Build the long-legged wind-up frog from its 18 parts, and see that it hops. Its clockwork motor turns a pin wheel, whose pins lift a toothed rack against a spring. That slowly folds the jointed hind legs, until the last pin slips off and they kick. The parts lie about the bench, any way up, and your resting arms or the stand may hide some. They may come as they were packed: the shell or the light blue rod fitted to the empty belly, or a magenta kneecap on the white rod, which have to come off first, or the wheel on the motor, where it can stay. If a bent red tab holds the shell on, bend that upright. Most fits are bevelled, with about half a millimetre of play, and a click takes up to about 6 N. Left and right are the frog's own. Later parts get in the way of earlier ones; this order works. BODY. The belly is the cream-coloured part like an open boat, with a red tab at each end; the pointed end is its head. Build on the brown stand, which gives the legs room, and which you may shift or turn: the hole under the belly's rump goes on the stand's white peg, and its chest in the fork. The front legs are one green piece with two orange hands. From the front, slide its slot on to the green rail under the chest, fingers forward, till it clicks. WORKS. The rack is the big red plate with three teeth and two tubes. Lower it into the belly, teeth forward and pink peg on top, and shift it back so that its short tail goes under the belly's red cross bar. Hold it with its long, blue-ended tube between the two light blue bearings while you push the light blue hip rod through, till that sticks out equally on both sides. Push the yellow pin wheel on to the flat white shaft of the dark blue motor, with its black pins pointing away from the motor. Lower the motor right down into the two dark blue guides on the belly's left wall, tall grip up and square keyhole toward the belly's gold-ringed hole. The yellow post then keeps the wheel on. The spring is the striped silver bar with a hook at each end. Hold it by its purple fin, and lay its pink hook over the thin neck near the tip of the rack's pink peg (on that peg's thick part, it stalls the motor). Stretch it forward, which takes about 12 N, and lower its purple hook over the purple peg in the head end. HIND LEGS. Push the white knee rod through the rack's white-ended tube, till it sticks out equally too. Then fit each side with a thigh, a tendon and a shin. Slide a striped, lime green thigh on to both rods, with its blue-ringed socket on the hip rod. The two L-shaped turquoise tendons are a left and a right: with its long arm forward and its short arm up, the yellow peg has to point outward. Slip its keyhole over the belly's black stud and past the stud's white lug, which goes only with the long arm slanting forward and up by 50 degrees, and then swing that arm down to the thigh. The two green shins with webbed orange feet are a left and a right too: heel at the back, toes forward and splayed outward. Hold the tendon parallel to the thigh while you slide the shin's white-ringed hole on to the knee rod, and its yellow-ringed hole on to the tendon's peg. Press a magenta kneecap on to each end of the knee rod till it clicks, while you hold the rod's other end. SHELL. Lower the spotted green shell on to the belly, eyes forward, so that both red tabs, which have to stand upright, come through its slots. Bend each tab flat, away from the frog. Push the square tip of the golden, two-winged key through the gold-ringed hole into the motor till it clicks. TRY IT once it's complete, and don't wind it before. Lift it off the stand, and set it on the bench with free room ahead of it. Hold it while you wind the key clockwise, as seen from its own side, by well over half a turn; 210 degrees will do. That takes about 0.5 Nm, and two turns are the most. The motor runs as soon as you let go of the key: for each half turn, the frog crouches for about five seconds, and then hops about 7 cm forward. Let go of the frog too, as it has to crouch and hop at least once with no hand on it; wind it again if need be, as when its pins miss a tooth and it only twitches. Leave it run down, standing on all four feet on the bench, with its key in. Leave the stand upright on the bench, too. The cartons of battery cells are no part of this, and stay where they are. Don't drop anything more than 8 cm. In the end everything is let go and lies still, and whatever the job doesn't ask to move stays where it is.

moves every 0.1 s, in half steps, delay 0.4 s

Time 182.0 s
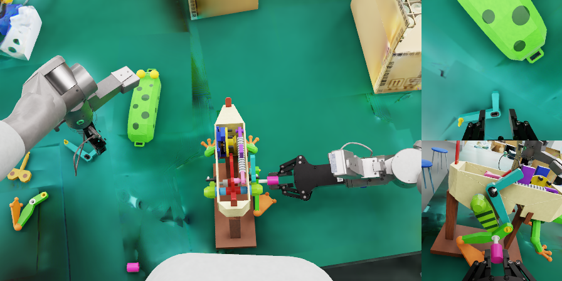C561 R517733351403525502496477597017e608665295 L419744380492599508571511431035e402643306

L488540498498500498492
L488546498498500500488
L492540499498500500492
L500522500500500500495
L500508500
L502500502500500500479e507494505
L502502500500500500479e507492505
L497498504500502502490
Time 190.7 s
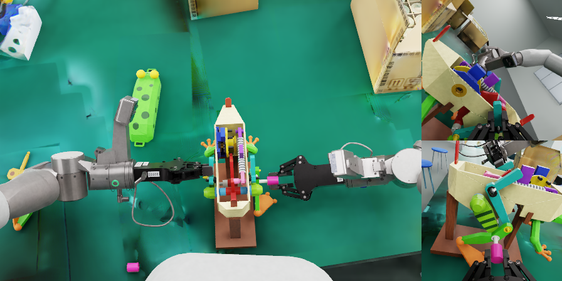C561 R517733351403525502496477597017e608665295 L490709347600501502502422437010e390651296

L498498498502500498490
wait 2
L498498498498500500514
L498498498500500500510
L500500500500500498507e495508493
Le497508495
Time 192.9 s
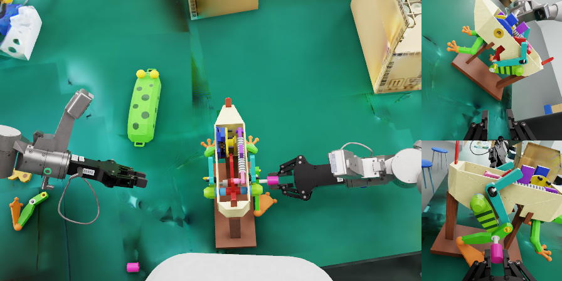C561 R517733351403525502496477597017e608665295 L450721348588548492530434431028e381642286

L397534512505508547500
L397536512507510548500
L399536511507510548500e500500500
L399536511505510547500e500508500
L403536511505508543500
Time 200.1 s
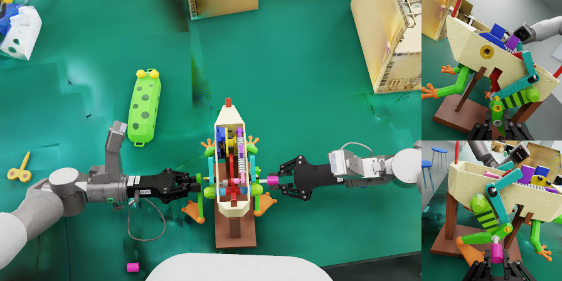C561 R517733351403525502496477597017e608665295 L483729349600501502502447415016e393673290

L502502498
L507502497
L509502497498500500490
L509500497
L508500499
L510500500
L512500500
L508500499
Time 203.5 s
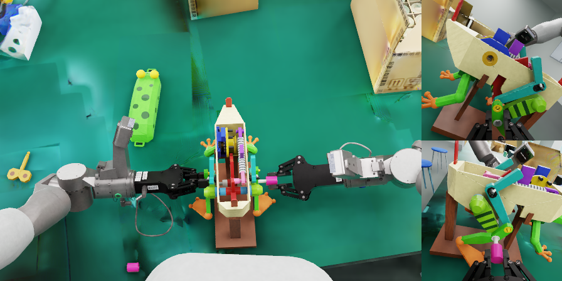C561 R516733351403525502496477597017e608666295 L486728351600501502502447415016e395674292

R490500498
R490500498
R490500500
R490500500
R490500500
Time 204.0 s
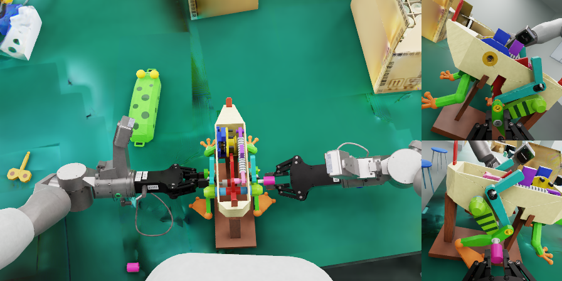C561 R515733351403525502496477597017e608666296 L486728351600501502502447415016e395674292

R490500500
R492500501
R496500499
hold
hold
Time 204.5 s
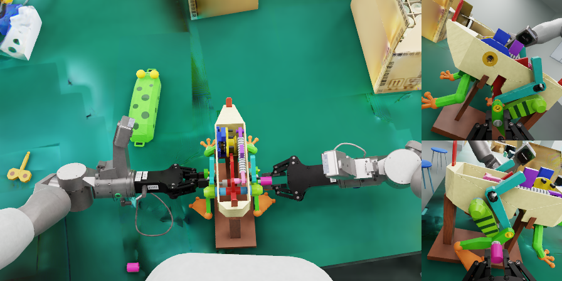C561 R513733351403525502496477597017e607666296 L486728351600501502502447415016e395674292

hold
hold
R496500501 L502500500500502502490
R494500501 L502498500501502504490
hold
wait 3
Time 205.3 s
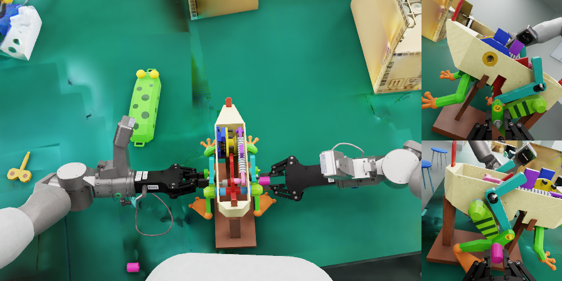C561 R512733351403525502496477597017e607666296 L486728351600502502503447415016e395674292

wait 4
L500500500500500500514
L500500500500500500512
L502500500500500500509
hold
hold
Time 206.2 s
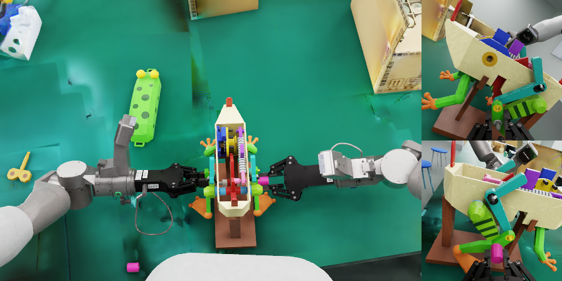C561 R512733351403525502496477597017e607666296 L486728351600503502503447415017e395673292

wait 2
L476500498
L450498498
L429492489505502507512
L425484474510504514512
L425478450519510521508
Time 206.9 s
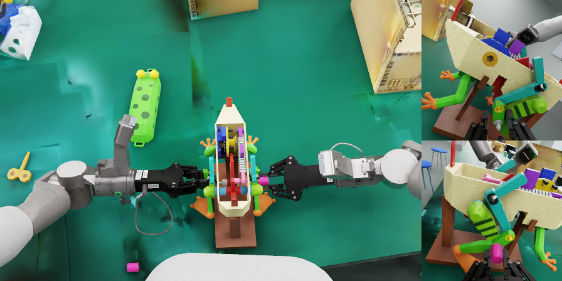C561 R512733351403525502496477597017e607666296 L486728351600502501502447415027e394672292

L427482436524514526500
L428496430526514526500
L428510430526514526500
L428526430524514528500
L430530432524514528500
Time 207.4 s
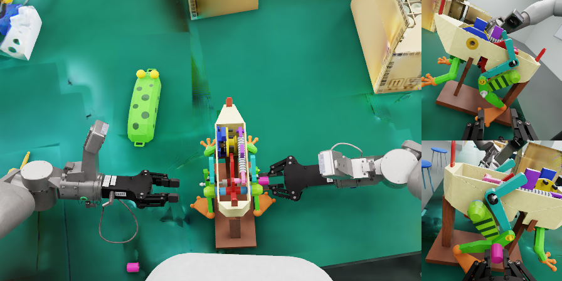C561 R512733351403525502496477597017e607666296 L469726343599515496503456410038e384664285

L435542435524514526500
L440550440523514522500
L446562443519512519500
L447570447517510521500
L471544465508504511500
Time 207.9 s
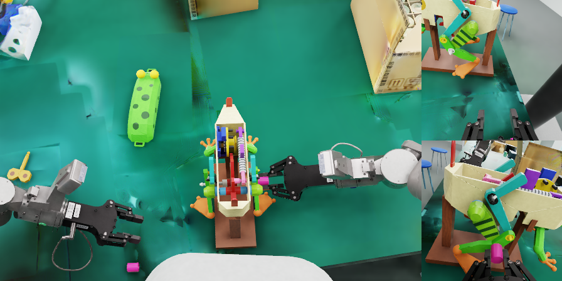C561 R512733351403525502496477597017e607666296 L449734323589545488497480402038e374653270

L494512487
hold
hold
hold
hold
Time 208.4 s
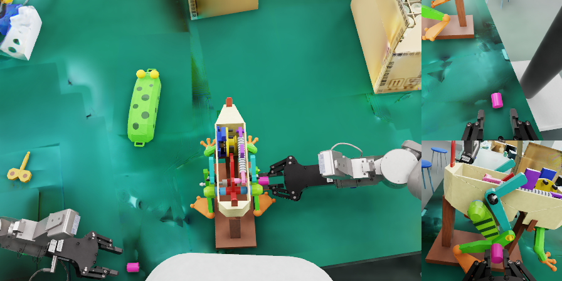C561 R512733351403525502496477597017e607666296 L439746314581557489492492401038e371652263

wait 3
L513508496500500500494
L525516494500500500494
L530520490
L526518492
L523516493500502500494
L521516493500502500494
L513510494
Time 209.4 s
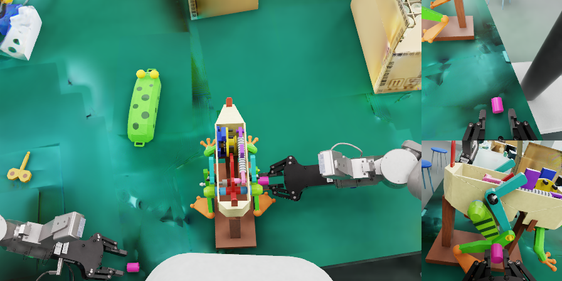C561 R512733351403525502496477597017e607666296 L442748313582557489493492401033e372652264

L505504497
L500502500500500500479
L500502500500500500479
L500502500500500500488
L500502500500500500490
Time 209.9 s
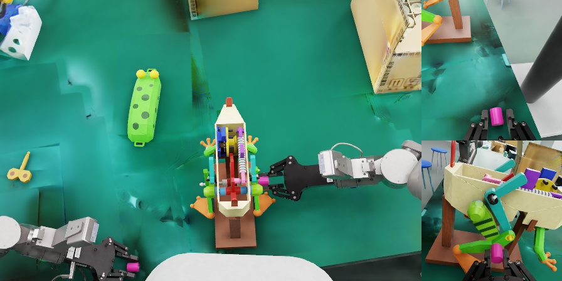C561 R512733351403525502496477597017e607666296 L447751312582557489492492401027e372654266

L500502500500500500490
L500502500498500502490
hold
hold
hold
hold
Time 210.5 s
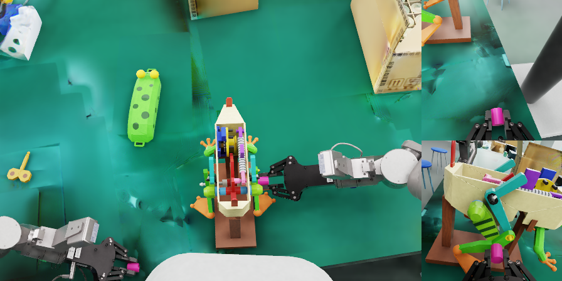C561 R512733351403525502496477597017e607666296 L447751312582556489492492401017e372654266

L500472500
L500442502
L521434536504498499490
L541442565508496499490
L556454584508494499490
L563462591508494499490
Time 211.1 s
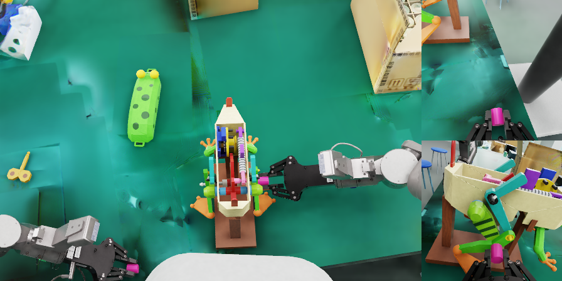C561 R512733351403525502496477597017e607666296 L447746311581557487492490401017e372653266

L565468593508494501490
L562470595508494501490
L562470595506494501490
L562470595506494501490
L563478566506496501490
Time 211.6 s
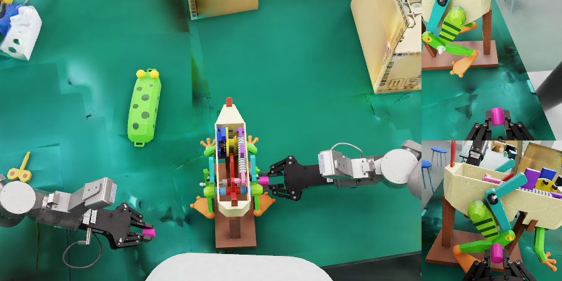C561 R512733351403525502496477597017e607666296 L460736330581558495498495400017e375652273

L561486536
L537494512
L514494504
L499496504
L499496504
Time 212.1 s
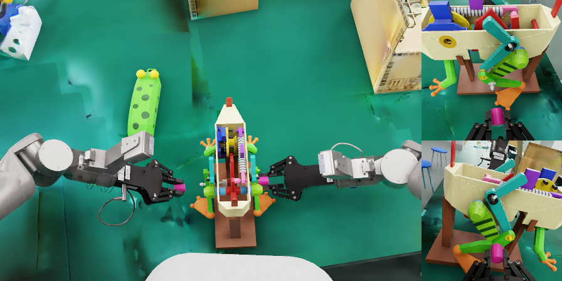C561 R512733351403525502496477597017e607666296 L474732348581559501503498400017e381653285

L499496504
L499496504
L500496502
hold
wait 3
L508500501502504498490
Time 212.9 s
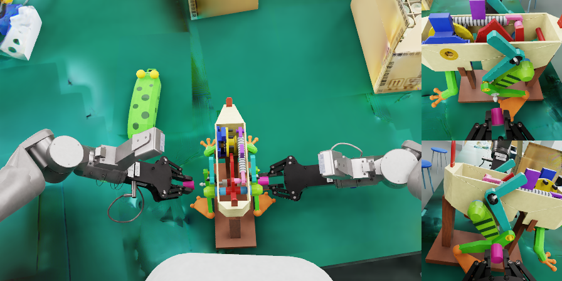C561 R512733351403525502496477597017e607666296 L477731349581559501502499400017e383653287

L518498501502508498490
L514500500502506498490
L506502499
hold
L500504498
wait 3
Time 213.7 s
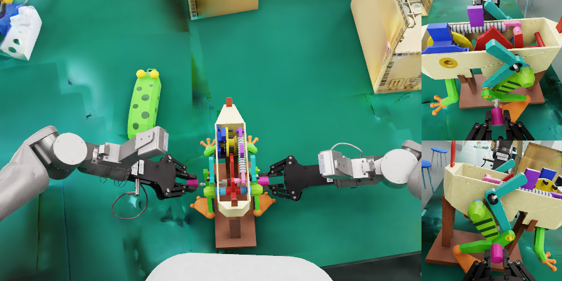C561 R512733351403525502496477597017e607666296 L479730349582558500499501400017e384654289

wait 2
L504500499
L506502499500502500490
L508502499498504500490
L508502499
L508500501
L510500500
L510500500
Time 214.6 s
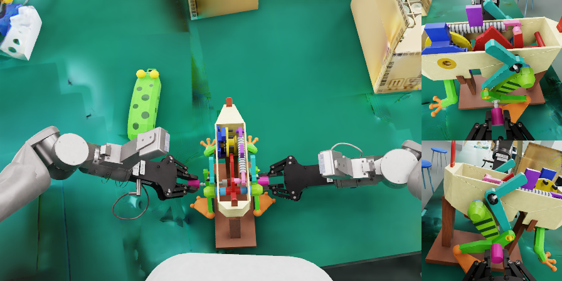C561 R512733351403525502496477597017e607666296 L480731349582558499498500400017e384654289

L510500498
L508500499
L508500499
L508500499
L508500499
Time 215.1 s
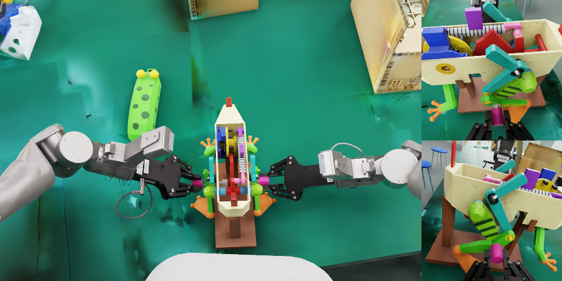C561 R512733351403525502496477597017e607666296 L482731349582558498497500400017e385654290

L510500498
L510500498
L509498497
L509498497
L509498497
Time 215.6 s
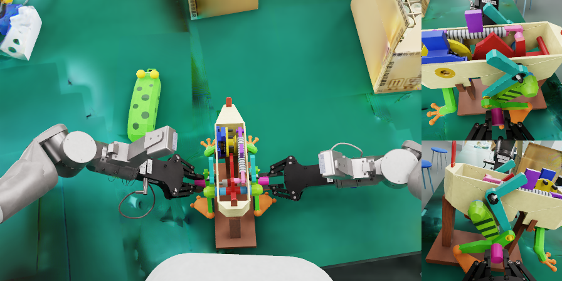C561 R512733351403525502496477597017e607666296 L483731349582558498498500400017e386655291

L509498497
L507498497
L507498497
L509498497
L509498497
R498500500500500500514 L504500499
R498500500500500500512 L500502498
R522494499500500500509
R547488497
R564484502 L498500500500500502514
R564484502 L498500500500500502512
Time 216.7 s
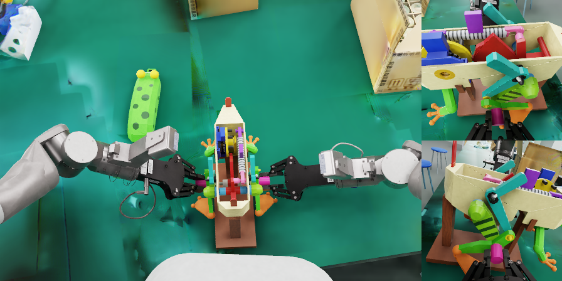C561 R512733351403525502496477597022e607666296 L483731349582558498497500400017e386655291

R540490504 L478484501500500500509
R516496504 L457468501
L441458513504502503500
L439454517507506505500
L428458544522518518540
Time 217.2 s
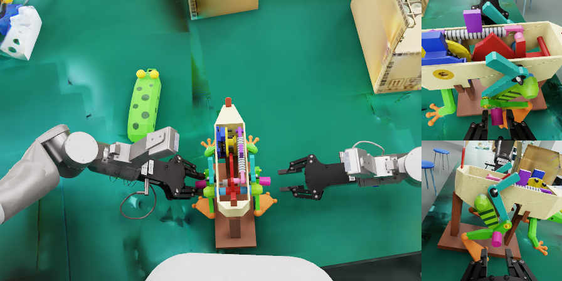C561 R523730350403525502496477597027e611663293 L483731349581558497497500400027e386654291

L419464566534532528540
L426468584540538532530
L432476589541540537511
L444488586543542537500
L454500586543544535500
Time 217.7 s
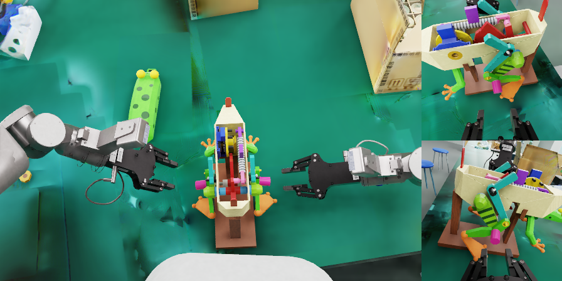C561 R524730350403525502496477597027e611663292 L467723353575565494485508401049e383649288

L461510581541544537500
L465514582541542537500
Re503508492 L471518581541542537500
Re503508492 L476522579541544537500
L482526576541544535500
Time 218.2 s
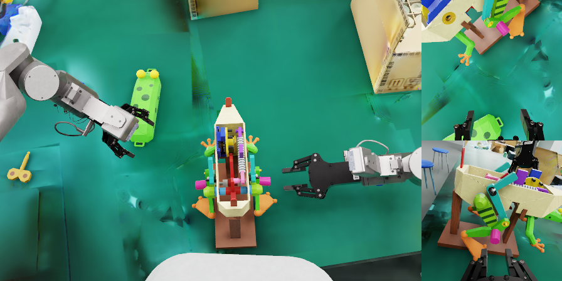C561 R524730350403525502496477597027e611663292 L449722375545589500439531427069e394642300

L486532577541544535500
L499546573539544536500e543508525
L512562569537544536500
L522574564537542536500
L527582563537542534500
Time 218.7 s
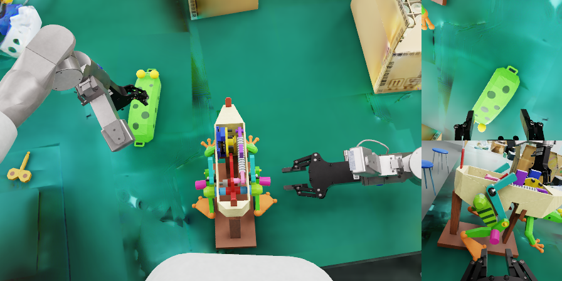C561 R524729351403524502496477597027e612664292 L442728394519596522410526466069e404642307

L523554532519524519500
L510522504503506505500
hold
L499498504
L499498504
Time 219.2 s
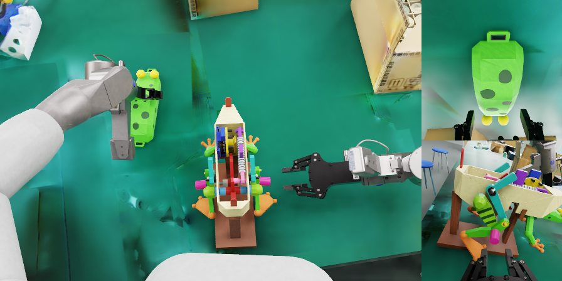C561 R524730351403525502496477597027e612664292 L446743412504587549400501507069e415647313

L499498504
hold
hold
L500516510
L499534522502500498500
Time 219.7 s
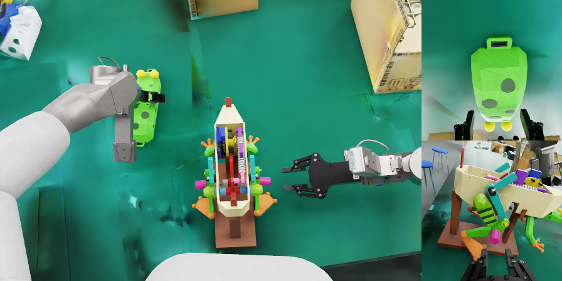C561 R524730351403525502496477597027e612664291 L446745412504587550400500508069e417650313

L497542520
L496540516
L499522508
L498510500
L498502498500498502478
L498502498500498502478
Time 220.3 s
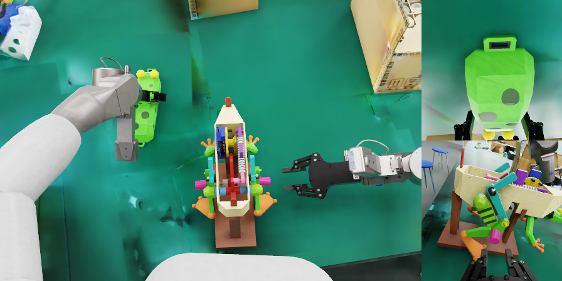C561 R524730351403525502496477597027e612664291 L446750417505586551400501508069e422654314

L502500498498500500486
L504500499498500498489
L500500500500500500489
L500502500500500500489
hold
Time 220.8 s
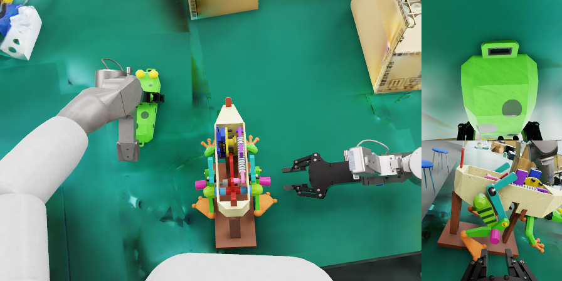C561 R524730351403525502496477597027e612664291 L446752417504586551400500508060e424656315

hold
hold
hold
L502470498
L502440498
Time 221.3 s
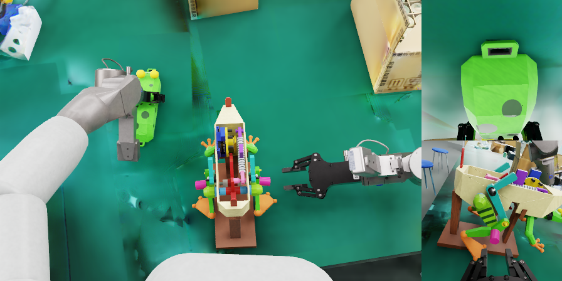C561 R524730351403525502496477597027e612664291 L446752417504586551400500507060e424656315

L516408488503504494490
L528400476505506491490
L545400460508508489490
L554402450508508487490
L562408441504504486490
L562412441504500488490
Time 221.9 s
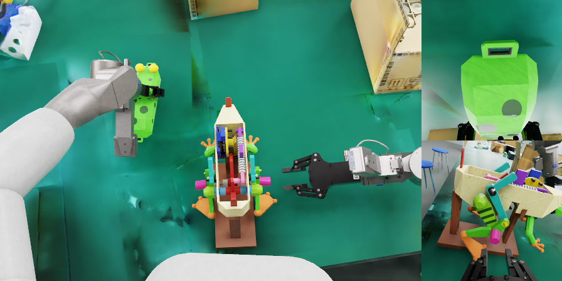C561 R524730351403525502496477597027e612664291 L448741414506586551400501509060e417648313

L566416437504500490490
L567420433501500492490
L567424431501498496490
L567424431502496498490
L570428430502496502490
